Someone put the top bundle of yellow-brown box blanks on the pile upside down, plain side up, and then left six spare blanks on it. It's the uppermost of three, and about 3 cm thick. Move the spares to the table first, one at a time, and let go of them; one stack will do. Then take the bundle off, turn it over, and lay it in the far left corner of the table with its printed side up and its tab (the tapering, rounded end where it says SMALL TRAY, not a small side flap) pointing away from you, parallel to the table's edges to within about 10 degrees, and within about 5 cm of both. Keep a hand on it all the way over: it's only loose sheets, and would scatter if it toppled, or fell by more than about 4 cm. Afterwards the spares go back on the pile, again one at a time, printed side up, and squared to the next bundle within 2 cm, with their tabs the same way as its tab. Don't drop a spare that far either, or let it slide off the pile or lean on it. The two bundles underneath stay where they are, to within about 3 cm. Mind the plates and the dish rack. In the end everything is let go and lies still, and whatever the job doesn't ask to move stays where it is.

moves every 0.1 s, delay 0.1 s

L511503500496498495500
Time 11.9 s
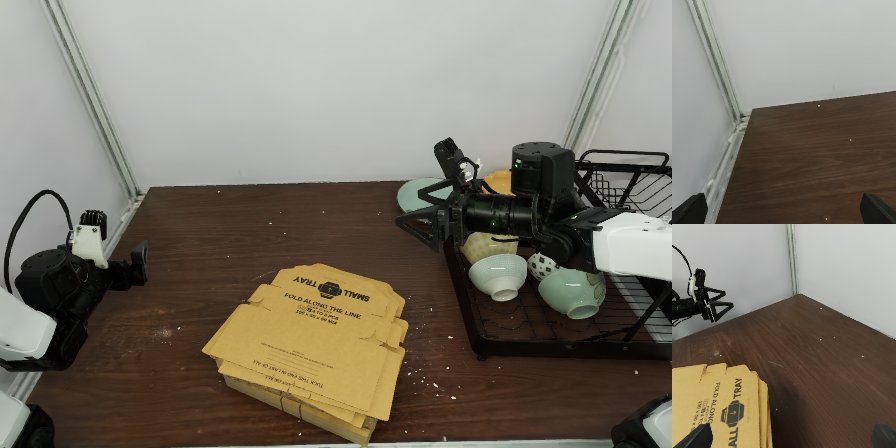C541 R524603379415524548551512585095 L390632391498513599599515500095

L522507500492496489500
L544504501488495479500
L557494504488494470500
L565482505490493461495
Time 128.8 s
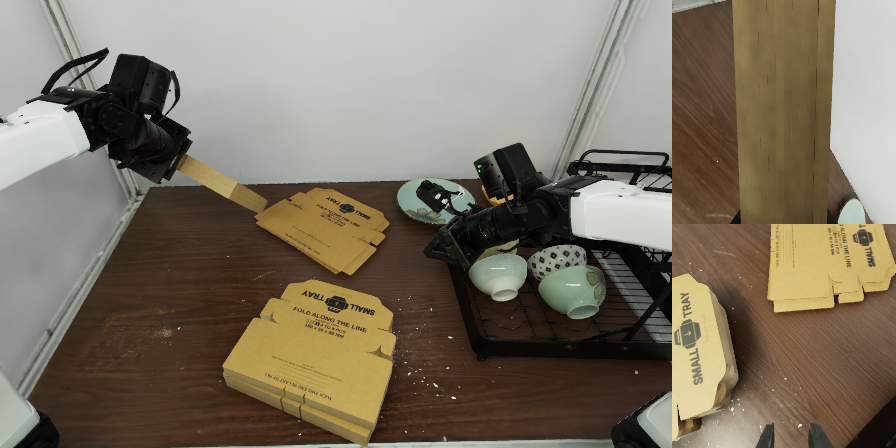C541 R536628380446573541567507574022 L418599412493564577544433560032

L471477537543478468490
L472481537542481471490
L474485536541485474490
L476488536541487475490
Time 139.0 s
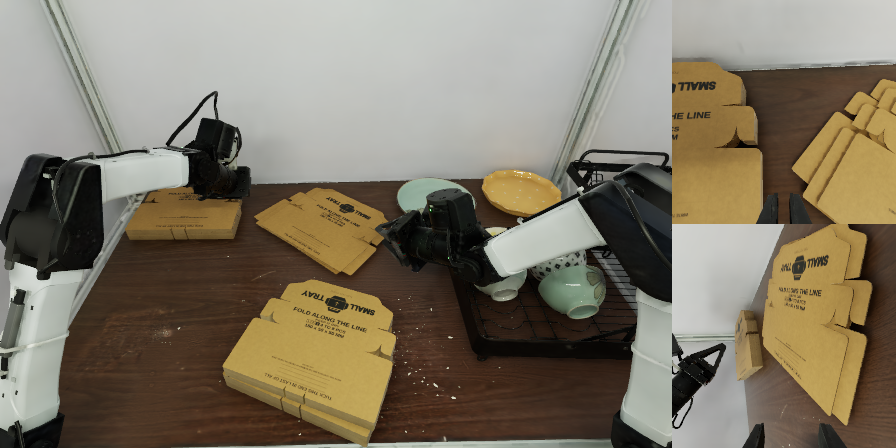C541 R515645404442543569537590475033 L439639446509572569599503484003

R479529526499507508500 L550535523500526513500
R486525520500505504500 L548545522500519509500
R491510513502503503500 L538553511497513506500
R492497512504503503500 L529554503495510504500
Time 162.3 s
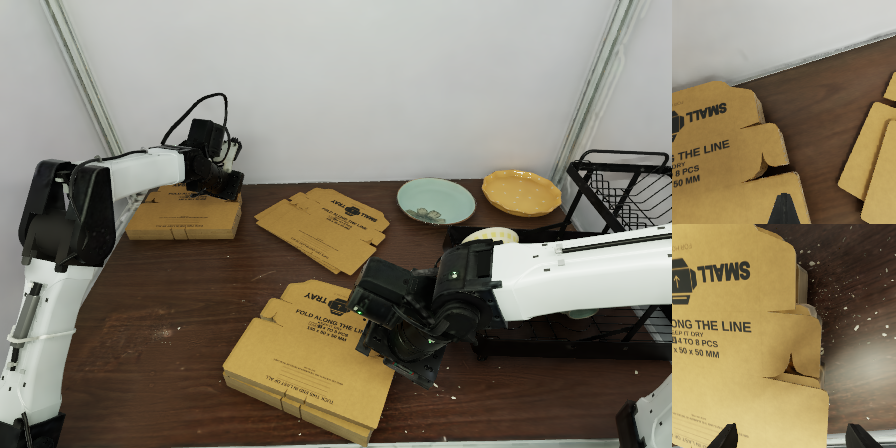C541 R513642334478593530587532462065 L429645452506574567596514475000

R501502498
R501503499
R501503499
R501503500
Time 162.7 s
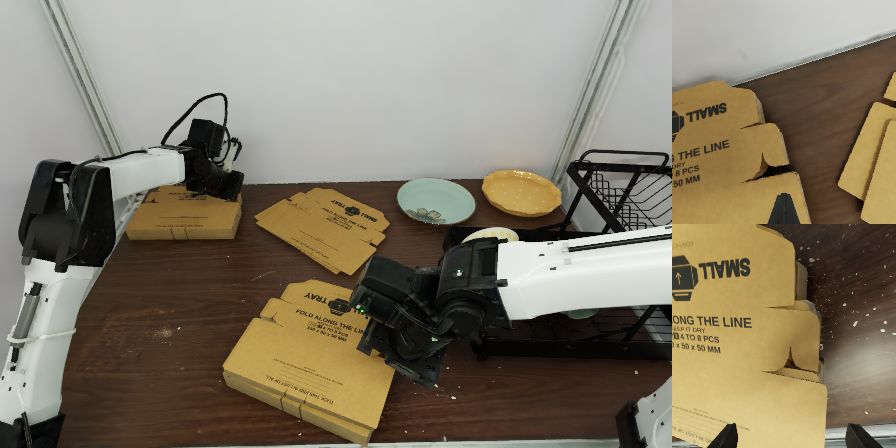C541 R513642333478593529587532462065 L429645452506574567596514475000

R501502500
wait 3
R497491513501499501500 L512502501500501500500
R494481526502497502500 L525504503500503500500
R482463556508499514500 L540507505500505500500
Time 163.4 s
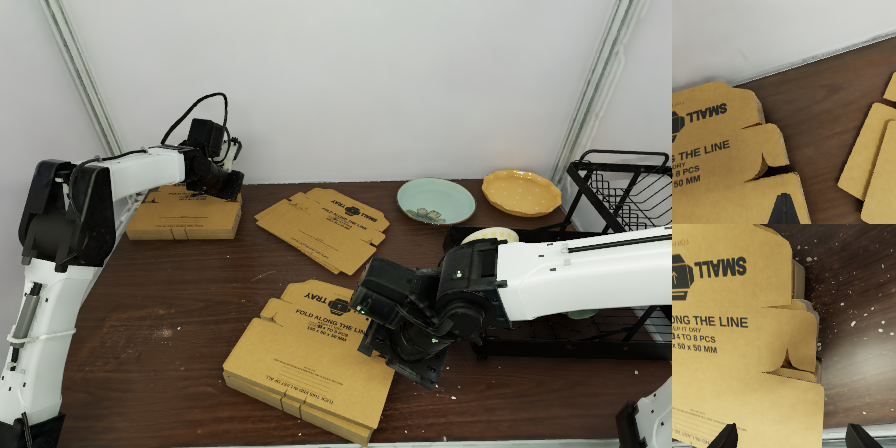C541 R514642334478593528587532463065 L430643452507573568596514475000

R469447582515500527500 L553517505499507501500
R466441599523503540493 L556536503496507502500
R465435604529504549493 L553550500493507503500
R474439596532505550488 L538558501492505504500
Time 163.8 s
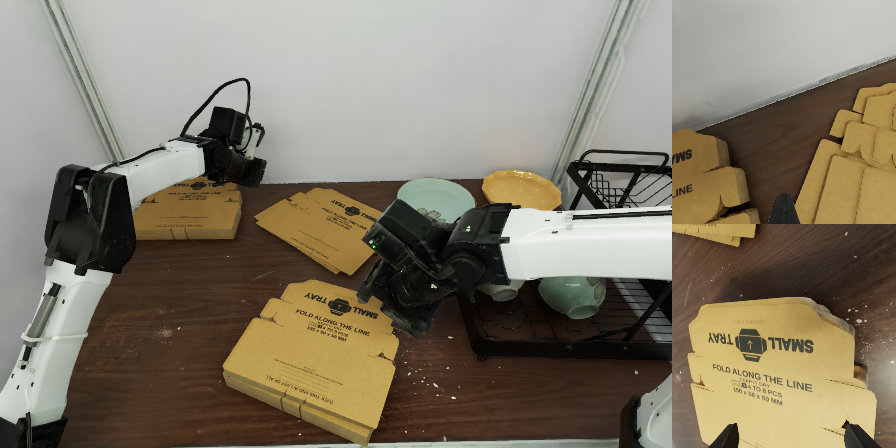C541 R510633358459581541573556462059 L449640456515569571593514466000

R484444589532506548493 L526559502493504503500
R493457583529506542489 L512555502494502503500
R500466581526506538493 L504551501494501503500
R504491583521506528488 L502543500495501502500
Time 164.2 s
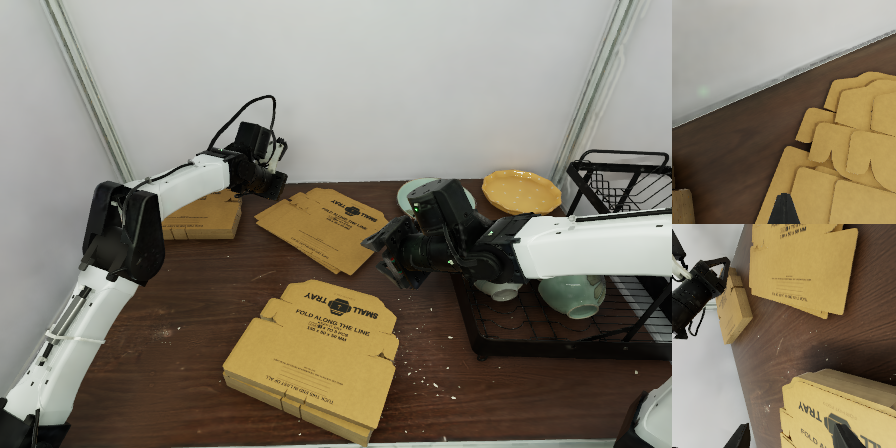C541 R511628382440552561544585471046 L455650457516572568592514463000

R508512582516507519492 L502536500497501502500
R505524572512505513493 L501532499497501502500
R500527564511504510500 L501532499
R494522547510502508500 L501533499
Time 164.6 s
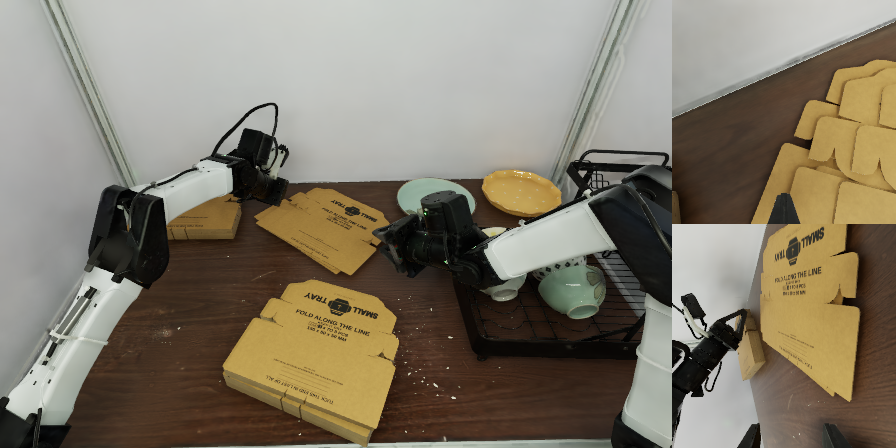C541 R516647401443547568535588468037 L455653457516572567592514463000

R491521533509500507500 L501534499
R493516520507499505500 L501536497497501502500
R495512516506499504500 L500538496497501502500
R496498516507500505500 L499539495497501502500
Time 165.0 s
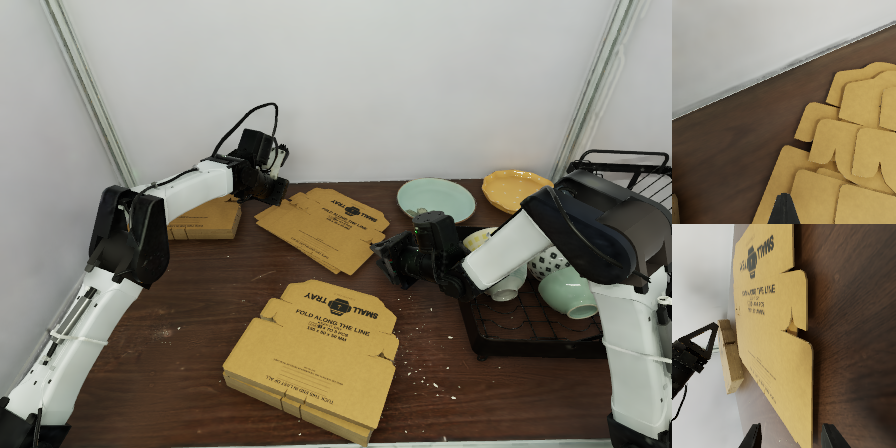C541 R515660405443548567535587467037 L455653458517571568592514463000

R496487517508500505500 L499540494496501502500
R496481517508500505500 L499535494497501502500
R496480517508500505500 L500529496
R496481516508500505500 L499530495
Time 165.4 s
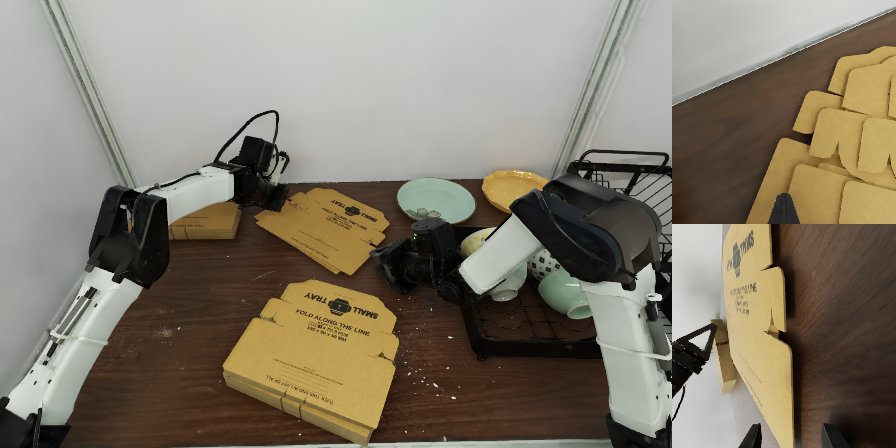C541 R515662405443548567535587467037 L455658457516573567592514462000

R496481516508501505500 L499528495
R497483514507501504500 L500524496
R499490510505500503500 L500520496
R501497505 L500517497
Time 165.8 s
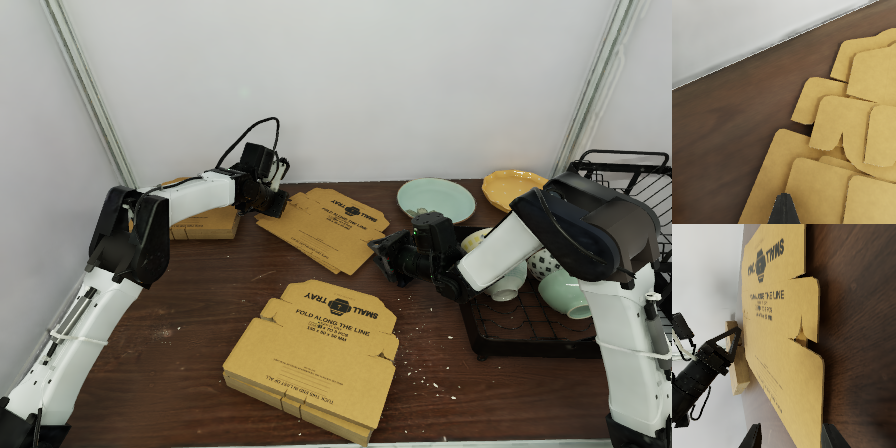C541 R514657409442541570531591472037 L455661456516573566592514462000

L500517497
R500502499 L500516497
R499501498 L500515497
R499500498 L500514497
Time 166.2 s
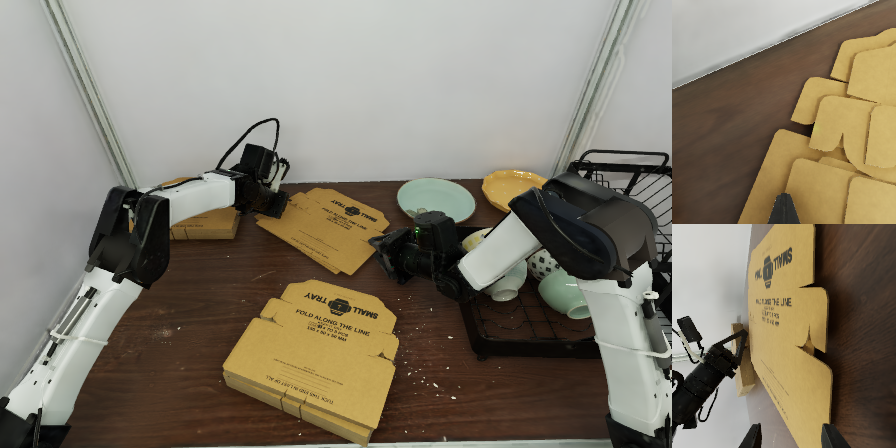C541 R514657410441540570530591473037 L455662456516573566592514462000

R499500498 L500512497
R499500498 L500510497
L500511496
L499510496
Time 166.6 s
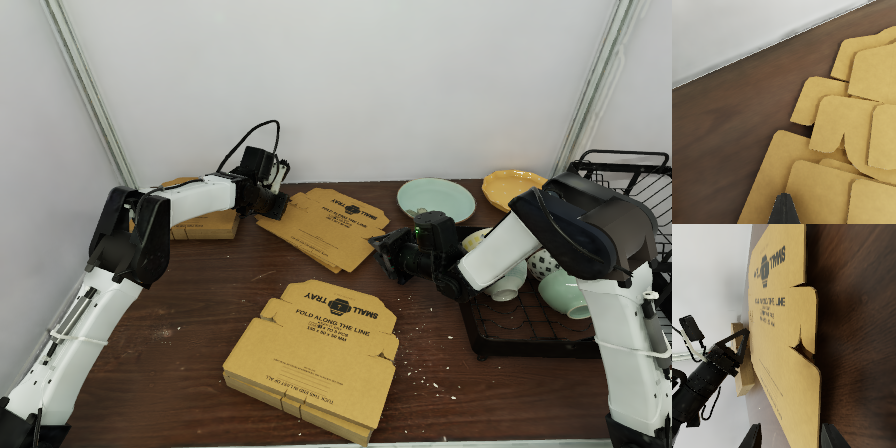C541 R514657410441540570531591473037 L455662457516572567591515462000

L499510496
L499509496
L499509496
L499509496
L499509496
L499509496
L499508496
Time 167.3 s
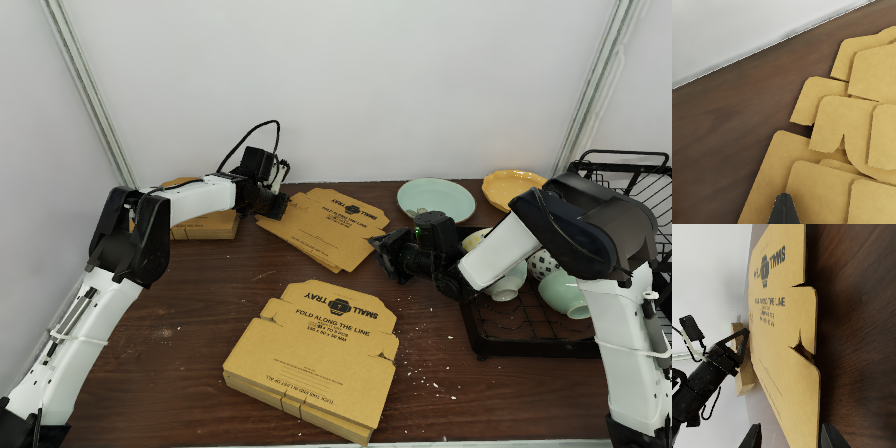C541 R514657410441540570531591473037 L455662457516572567591515462000

L499508496
L499508496
L499508496
L499507497
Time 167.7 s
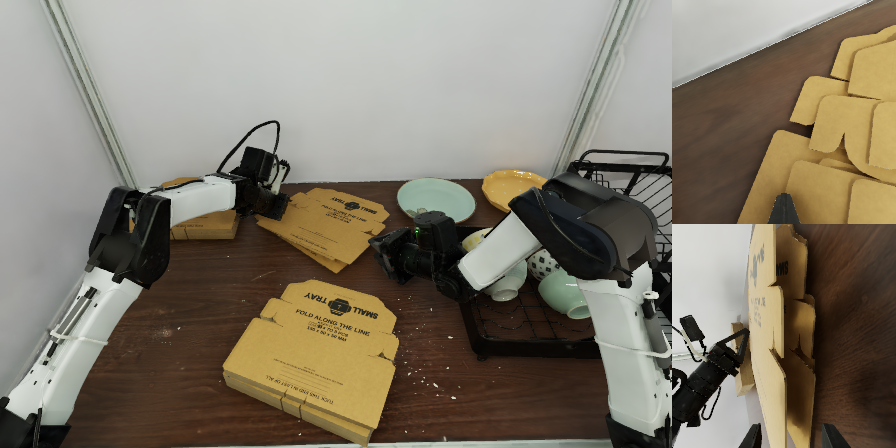C541 R514657410441541570531591473037 L455662457516572567591515462000

L499507497
L499507497
L499507497
L500506497
L500506498
L500505498
L500505498
L500505498
L500505498
L500505498
L500505498
L500505498
L500505498
L500504498
L500504498
R498500503499501500500 L500504498
R495501506 L500504498
R492501509 L500504498
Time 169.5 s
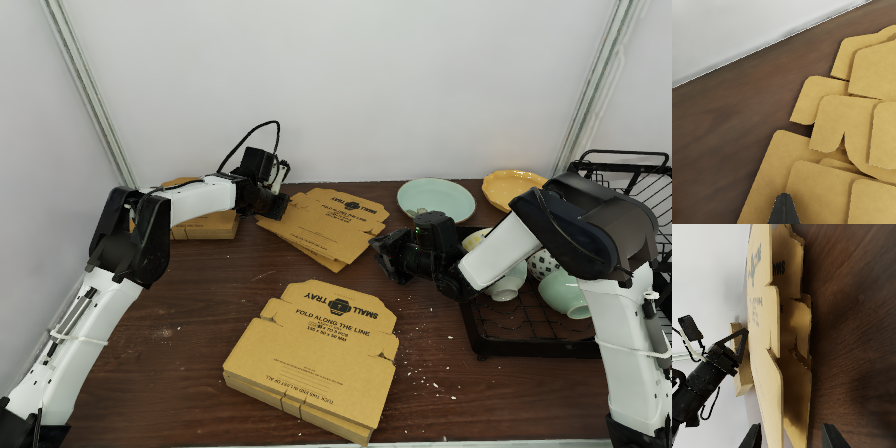C541 R514658409442542570532591472037 L455663457516572567591515462000

R489499513 L500504498
R487498516 L500504498
R488503514 L500504498
R489510511 L499504498
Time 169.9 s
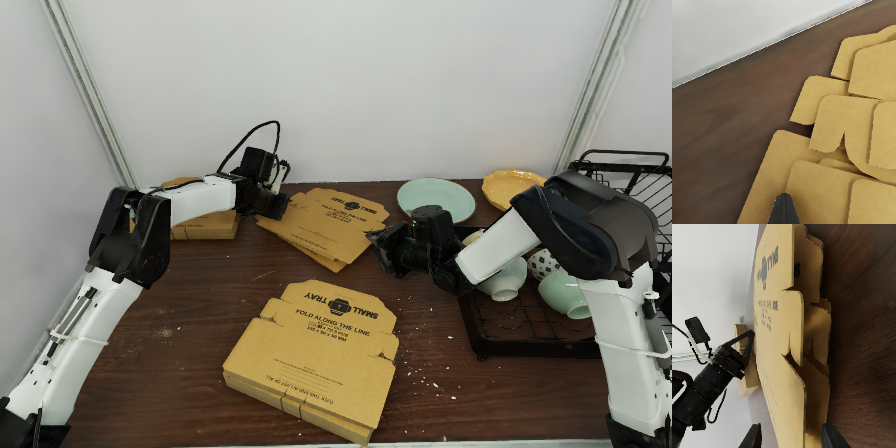C541 R512654413441539571530592474037 L455663457516572567591515462000

R491516509497500498500 L499504498
R490511508499500501500 L499505498
R489501508502500503500 L499504498
R491493506504500506500 L501496501
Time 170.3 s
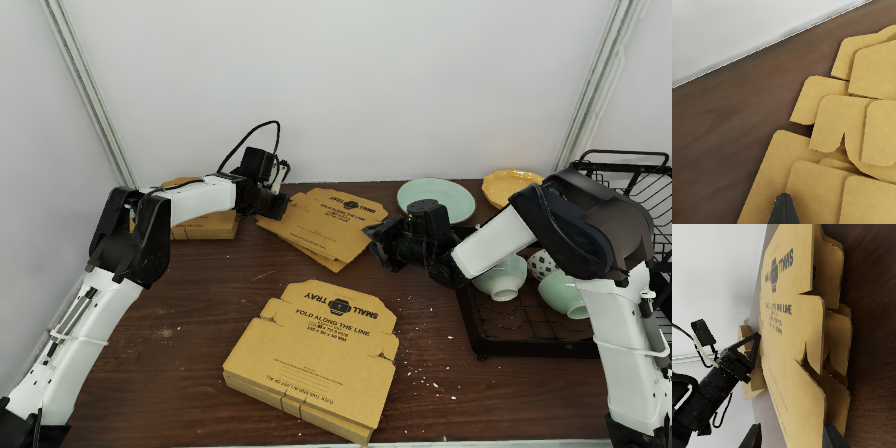C541 R511653415441539571530592474037 L455663457516572567591515462000

R491487506507500509500 L502487504
R492487505507500510495 L498479504499499500500
R494490503507500510495 L495471503
R497495500506500509484 L483462502502497499500
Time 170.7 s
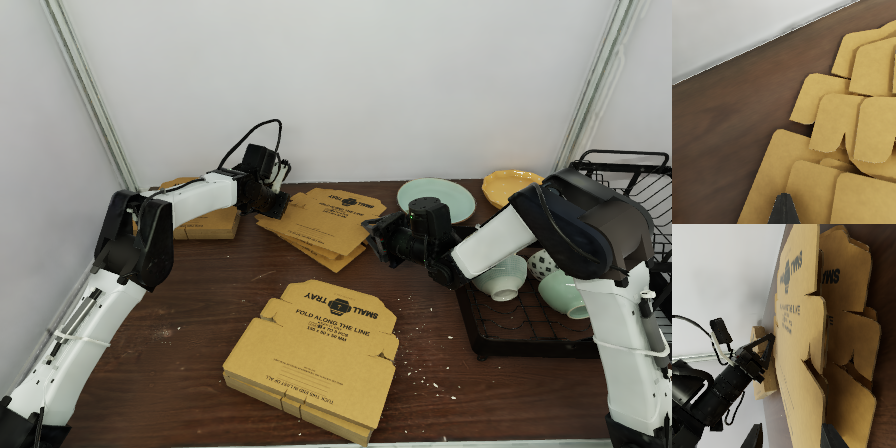C541 R510648416439531573524595480032 L455663457515575565591515462000

R499500499504500508487 L471452502503495498500
R500508498502500505472 L454447502503492498500
R500514498499500503480 L441441501503490498500
R500511499499499503490 L434439508506488498500
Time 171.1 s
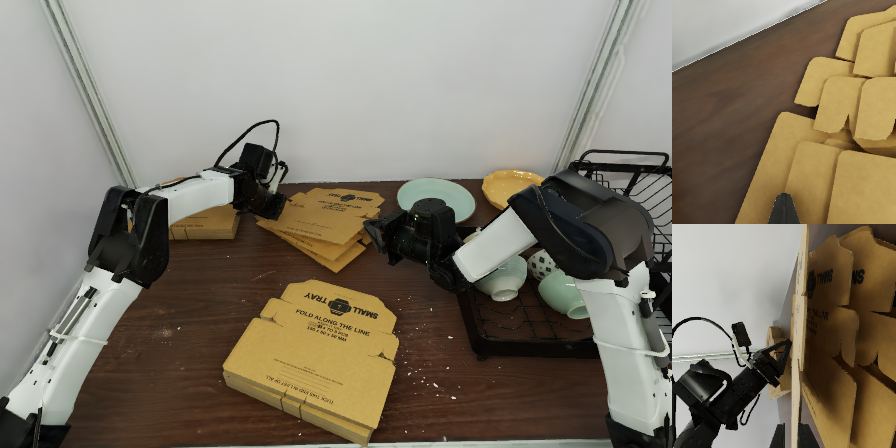C541 R510646416438525575519597484000 L449663453512579560591514462000

R500507499500499503500 L433435515510488497500
R500495496498499501500 L444432519514489496500
R499486491496499499500 L452432521516490496500
R499460484497498500500 L467432523517492497500
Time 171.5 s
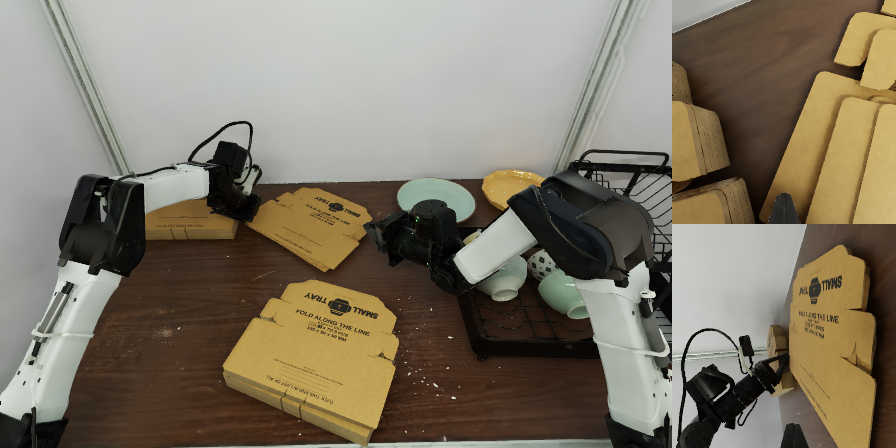C541 R510646414438526574520596482000 L436663450508583555594512467000

R500433480499497502500 L471433525518492498500
R498428461502495504500 L471433526518492498500
R495439444503492504500 L471433526518492498500
R495480425499491501500 L471433526518492498500
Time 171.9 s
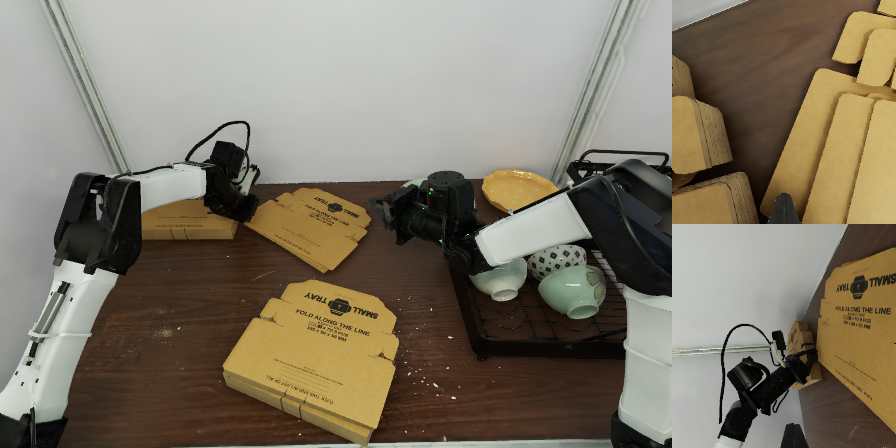C541 R512620406435518574515598489000 L436663449509583555594512467000

R496510420495490498500 L471433526517492498500
R500526421493492496500 L472434526517492498500
R503525425493494496500 L476438525517493499500
R505515428496497498500 L481444523516494500500
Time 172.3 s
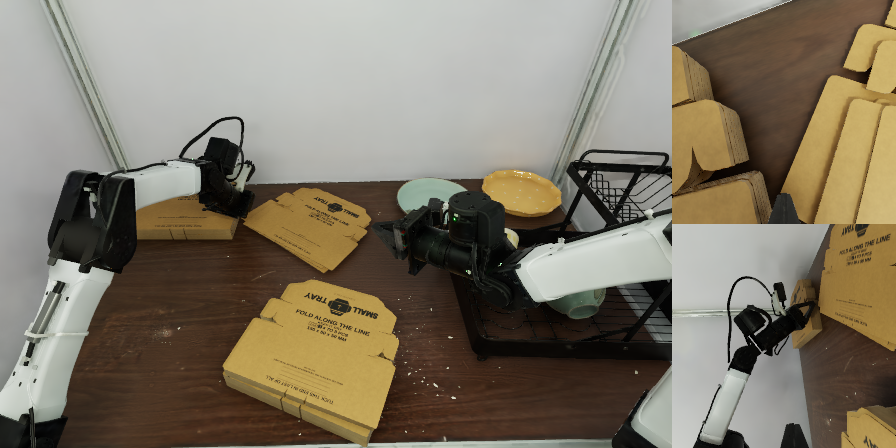C541 R511623379427523564520597487000 L433659451509582557595511470000

R506509430 L486450520515495500500
R504505433500500501500 L492459517512497500500
R503503437500501503500 L510472510509502497500
R499507444500499503500 L528485503505506496500
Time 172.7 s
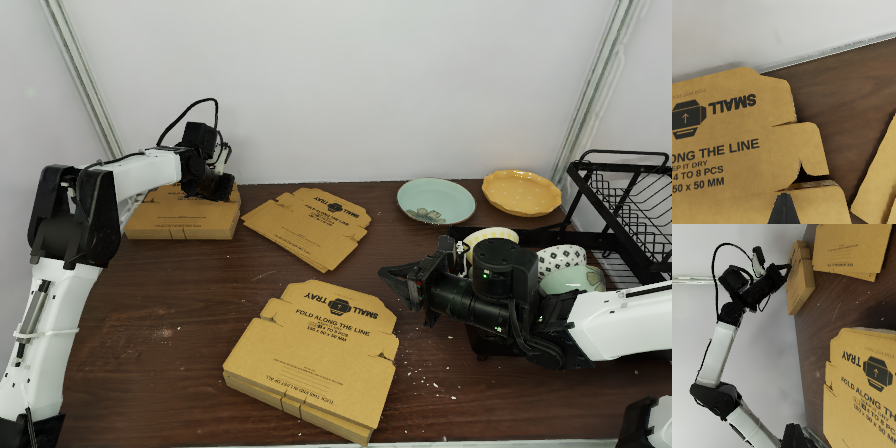C541 R512622354421521558519598490000 L419648456498575566597517483000

R497511449499498503500 L534495499502508496500
R497523462498498499500 L529500497500507497500
R497530471497498496500 L518501498499505497500
R499521487498501497500 L505501500499502498500
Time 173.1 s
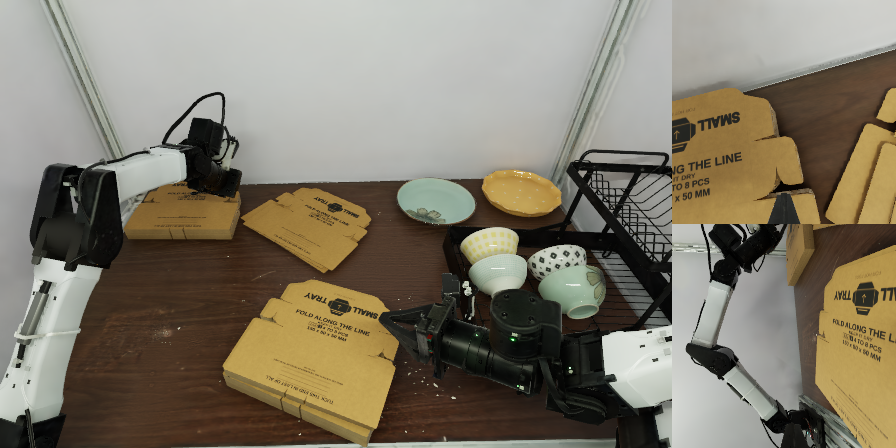C541 R511627337417522552520598491000 L429646456504574567596516477000

R498513497 L497500502
R498507502499503500500 L496500502
R498506503 L495501502
R498506502 L494504500
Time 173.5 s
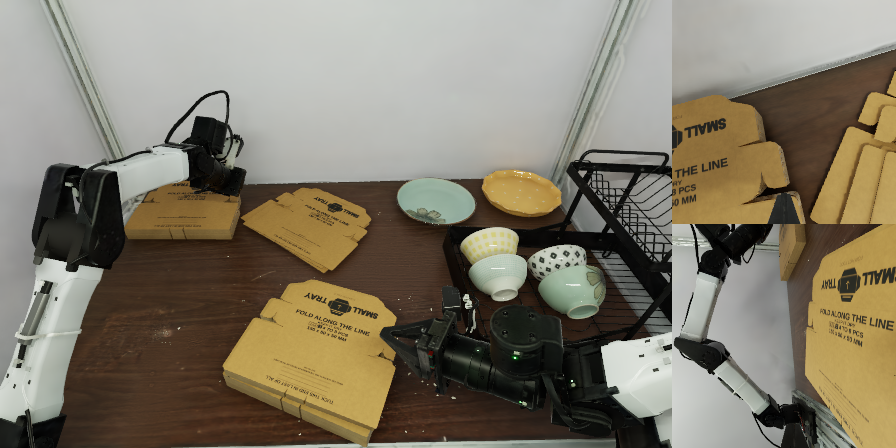C541 R511628336418523552521597491000 L430644456506573568596515476000

R498507502 L494508499
R499507502 L494509498
R499503501 L496509498
L498508498
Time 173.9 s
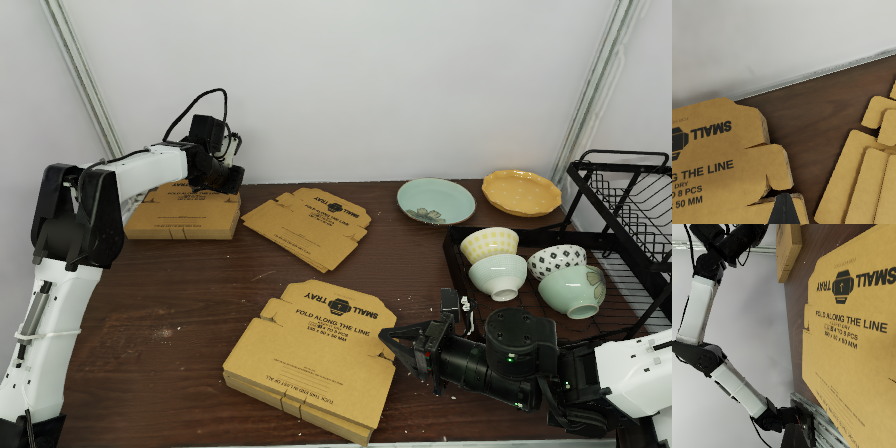C541 R511630336419524553522597489000 L428644457505573568596515477000

L500507498
L501507498
L501506499
L501505499
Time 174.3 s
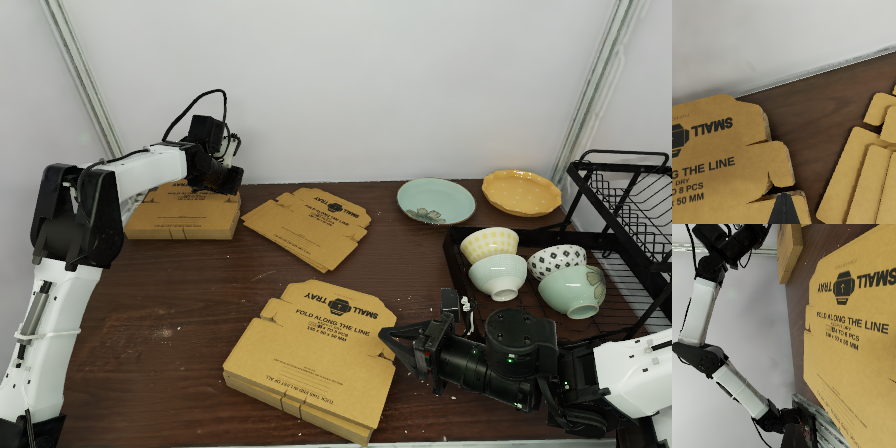C541 R511630336419523553521597489000 L428645456505574567596515476000

R497505514500498499500 L514507499500502502500
R494509529500496499500 L528509498500503504500
R494518555498499495514 L543513498500505508500
R493517574496502492506 L556515497501507512500
R489507582496505492511 L554524497500508514500
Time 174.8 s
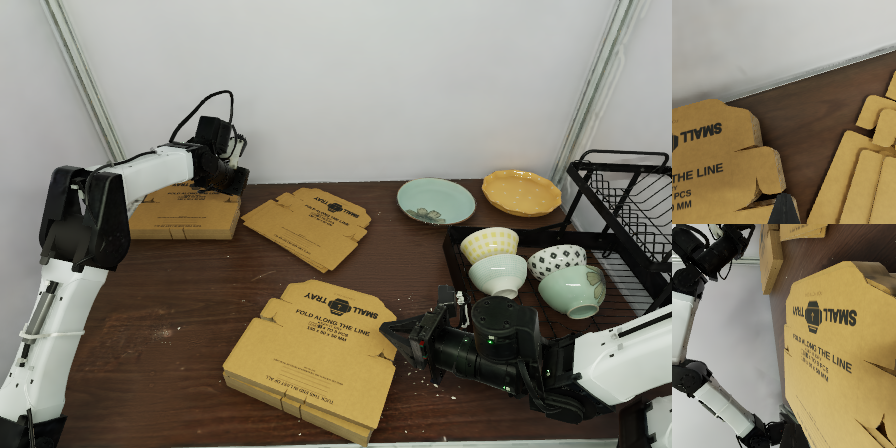C541 R512639350424533556528594482009 L436646457505573568595518474000

R489504585495506490500 L543532497500507515500
R491505584494507488516 L520533500500504512500
R493507585493507488510 L504532502500501510500
R488492590499506494516 L495522504500499507500
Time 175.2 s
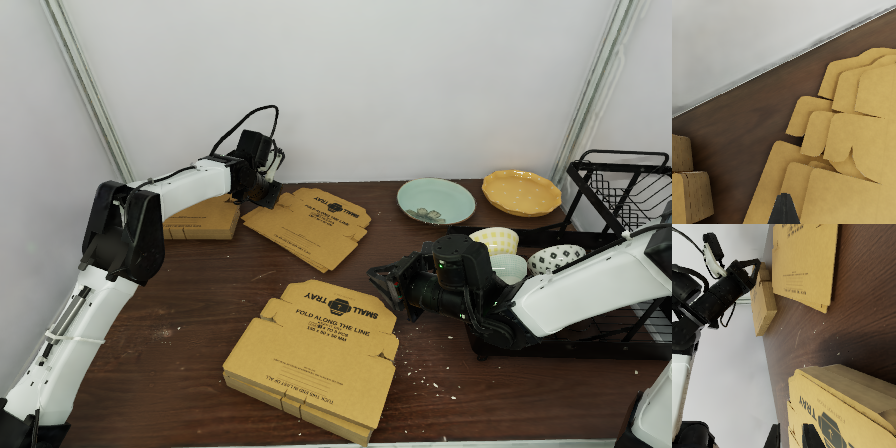C541 R509638379434539564531592476021 L449656455504574567590527465000

R483478594505505500510 L496513505502499505500
R485494587507504502511 L498507506503499503500
R489514578506503502505 L498505505503499502500
R496544549501501499500 L499505505503499502500
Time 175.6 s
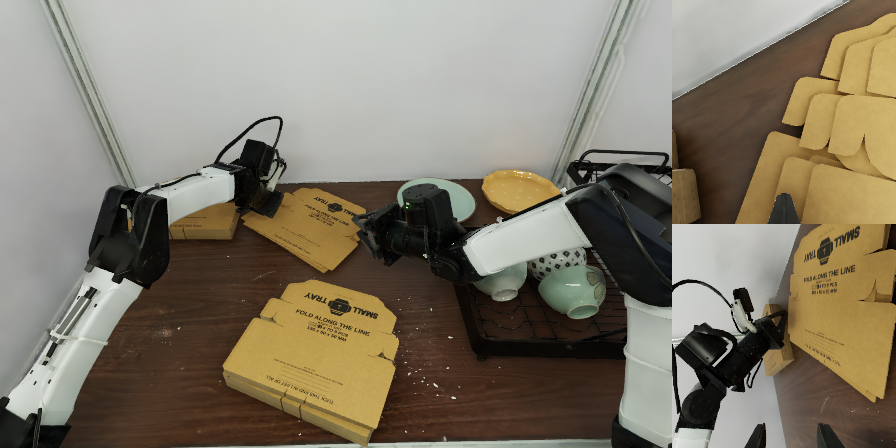C541 R504637407439535571527594478034 L449659456502575566589529465000

R499559528498499497500 L499507504503499502500
R499547511498498497500 L498509503503499502500
R497530507500497499500 L498511502502499502500
R497506508502498501500 L497513500
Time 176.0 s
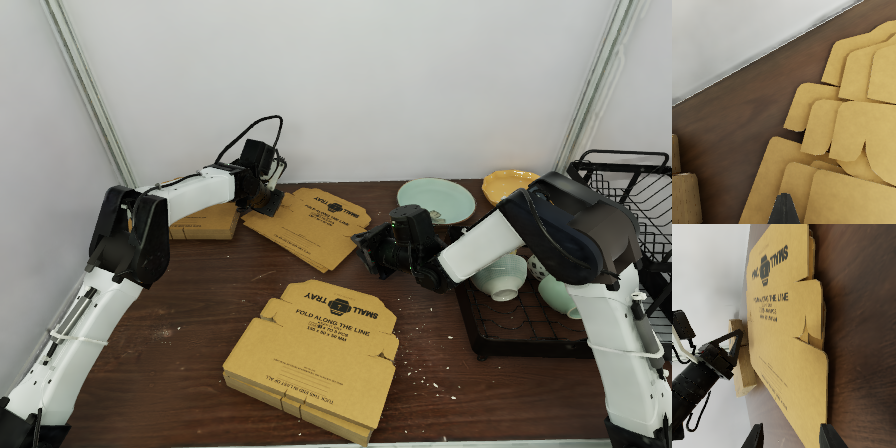C541 R505660411442545568533589469034 L449659456502574567589529465000

R496492509504498502500 L497515498
R496485510504498502500 L496516497
R496485510504498502500 L496515497
R496486509504498502500 L497510498
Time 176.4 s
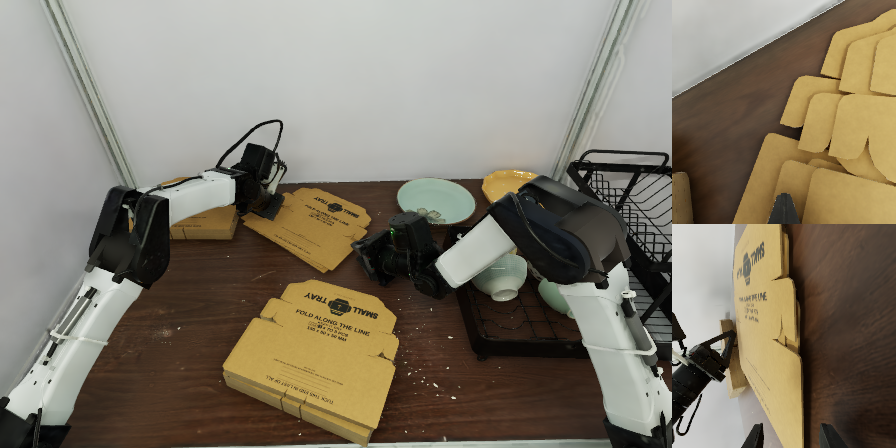C541 R505661411442544568533590470034 L449662456502574567589530465000

R497487508504498502500 L497507499
R498489507503498501500 L497507497
R500493506 L497507497
R501497504 L497507496
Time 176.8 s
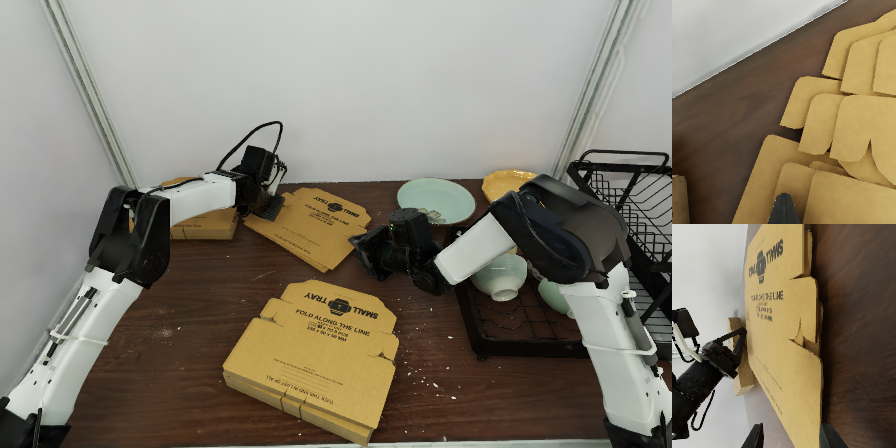C541 R503658413440541569532591473034 L449662456502573568589530466000

L497507496
R501502499 L497507496
R500502498 L497507495
R500502498 L498506494498499502500
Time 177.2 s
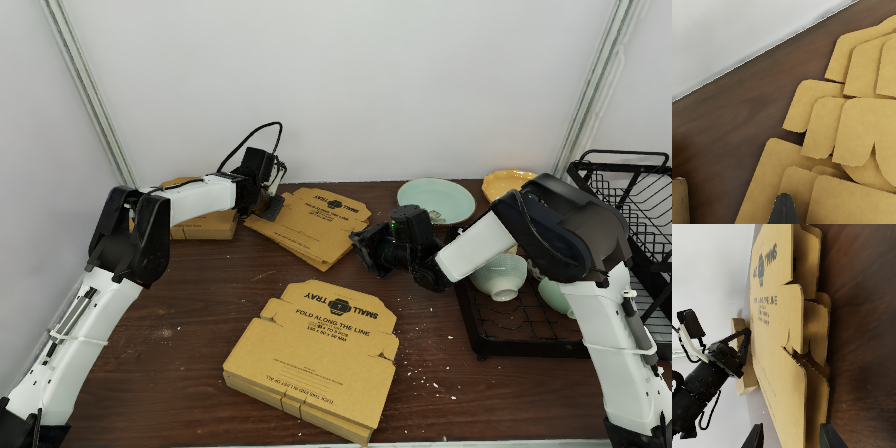C541 R504657414440541569532591474034 L448662457501572570589531467000

R501502499 L498506494497499502500
R501502499 L498506494497500502500
R501502499 L497506494496500502500
R500502499 L497505495497500501500
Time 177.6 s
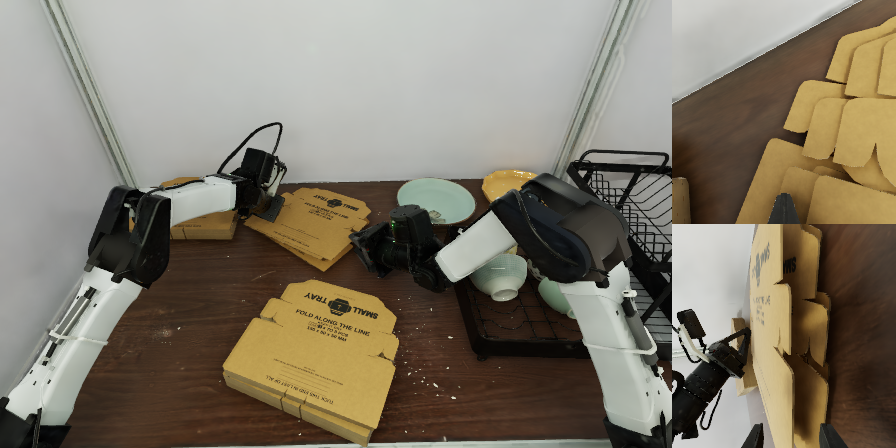C541 R504657414440541569532591474034 L448662457501571570589531467000

R501502499 L498505495497500501500
R501502499 L498505495497500501500
R501502499 L499505496
R501502499 L499504496
L499504496
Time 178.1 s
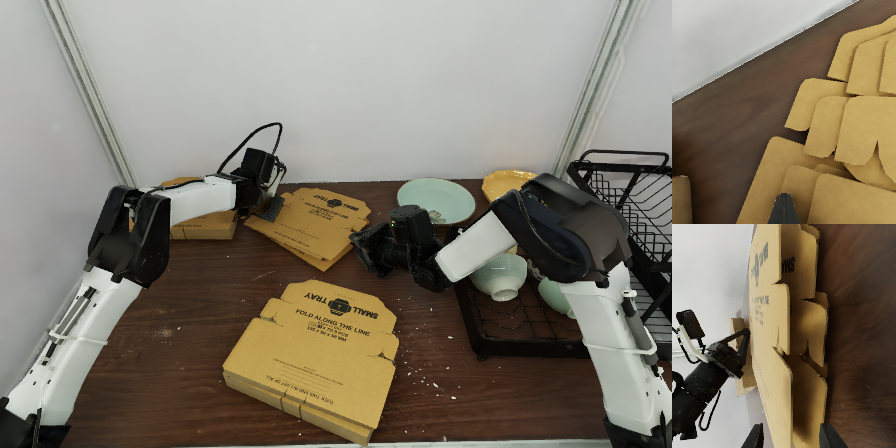C541 R504657414440541569532591473034 L448662457500571570589532468000

L500504496
L500504497
L501504498
L501504498
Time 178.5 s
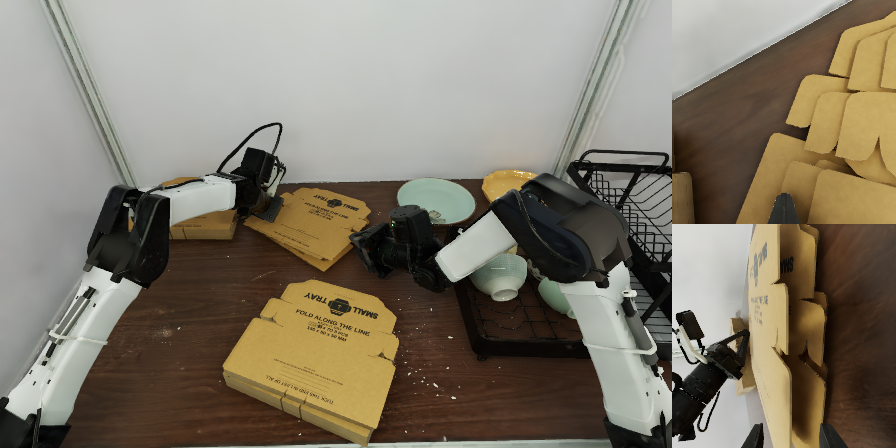C541 R504657414440541569532591473034 L448662456500572570589532467000

L501504498
L501504498
L500504499
L500504499
L501504499
L501503498
L501503499
L500503499
L500503499
L500503499
L500503499
L500503499
L500503499
R497500503 L500503499
R494500505 L500503499
R492500509 L500503499
R489500512 L500502499
R486499514 L500502499
R486499513 L500502499
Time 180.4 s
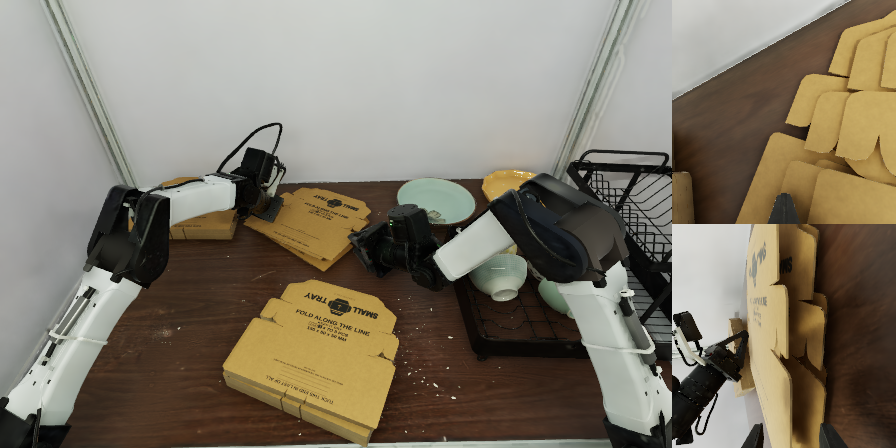C541 R502658416440541568532591473034 L448662456500572569589532467000

R488500510 L502492503501500500500
R490500509 L503483507502500499500
R490492508502500503500 L504474511505499498500
R489483509505500506500 L505466517510499497500
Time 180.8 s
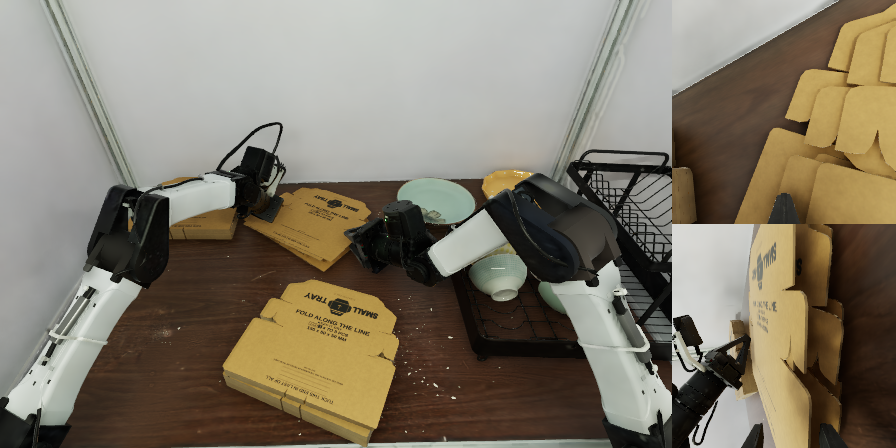C541 R501658418440542568532591473034 L447662455499575566588532465000

R490477507507500508500 L507456524516499495500
R491470508509500511500 L509445531520498493500
R493471506510500512500 L510434534524498492500
R494474504509499512500 L511424537527498491500
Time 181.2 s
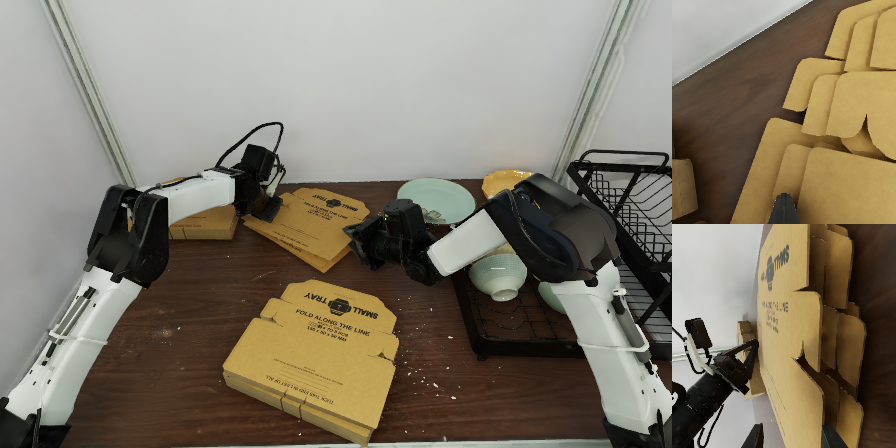C541 R500654419439536570527593476034 L447662454499577564588531464000

R496479501508499510485 L508416542530497490500
R497483500507499508485 L504408546532496489500
R499490500505499506470 L492408549532494489500
R500496499503500505479 L478409553532491490500
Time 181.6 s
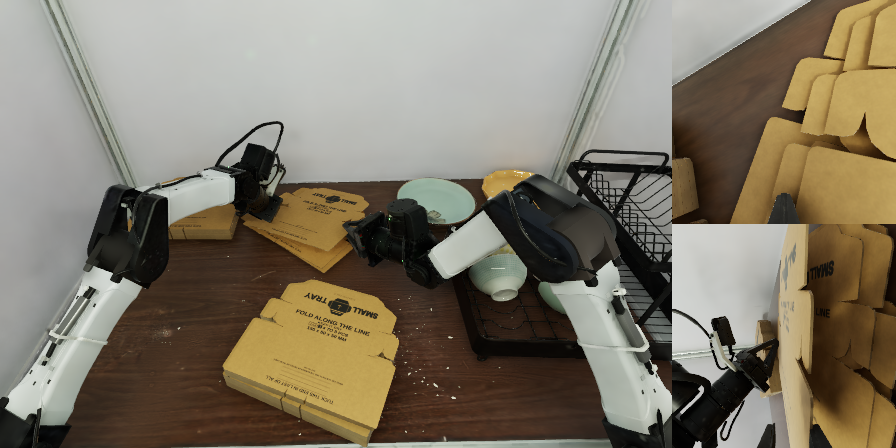C541 R499651419436529572522596481010 L447661454499576565588531465000

R500492500503500504490 L462413555531489491500
R501489500503500504500 L452414556531487491500
R501477497501500502500 L452418553530488492500
R501466493499499501500 L458421550529489493500
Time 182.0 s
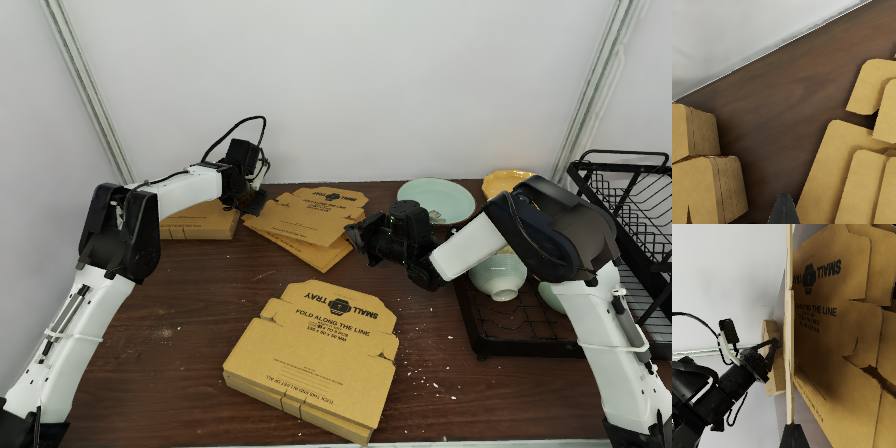C541 R500650418436527572520596482001 L433660459494576565591531473000

R502438484500498501500 L476422544529492494500
R502412477503497503500 L478423542528492495500
R502408457506495505500 L479423542528492496500
R504417441508493507500 L478423542528492496500
